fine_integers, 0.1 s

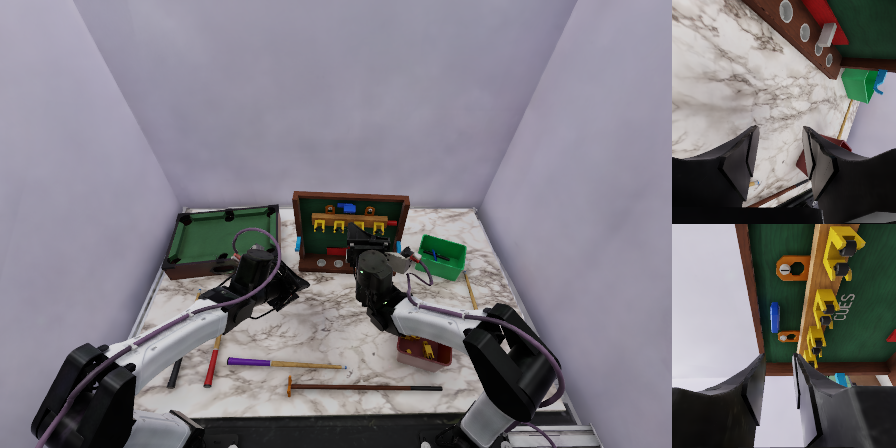R 435 -66 248, 100 -8 -1, -2 -4 -100, 30. L 337 81 129, 66 -40 -63, 29 -64 71, 43. Camera -96 -5 840, 68 -2 -73, -2 -100 1
43451,-6553,24805,-12108,12579,-12855,3005,33671,8085,12918,22627,7143,7383,4314

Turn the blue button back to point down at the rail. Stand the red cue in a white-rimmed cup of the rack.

44610,-5742,25419,-11794,12755,-12698,2988,31446,11327,12215,24074,5750,6465,4233
